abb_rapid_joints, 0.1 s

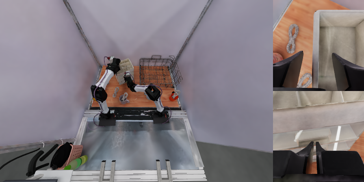R joints 50 123 81 38 34 2, 458 87 164, 96 26 -8, 26 -96 0, 4. L joints -19 109 107 -39 -36 -27, 498 224 248, 76 36 -54, 42 -91 -1, 60. Camera -164 3 936, 47 -4 -88, -4 -100 2
T_ROB_R: MoveAbsJ [49.7,123.0,80.5,37.7,34.1,2.3], vmax, fine, tool0;
T_ROB_R: g_MoveTo 4.1;
T_ROB_L: MoveAbsJ [-19.0,108.9,106.5,-38.6,-36.3,-26.5], vmax, fine, tool0;
T_ROB_L: g_MoveTo 60.1;

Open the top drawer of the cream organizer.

T_ROB_R: MoveAbsJ [49.8,123.3,80.6,37.1,33.7,2.9], vmax, fine, tool0;
T_ROB_R: g_MoveTo 3.3;
T_ROB_L: MoveAbsJ [-18.2,108.8,106.8,-37.6,-35.4,-25.5], vmax, fine, tool0;
T_ROB_L: g_MoveTo 59.5;
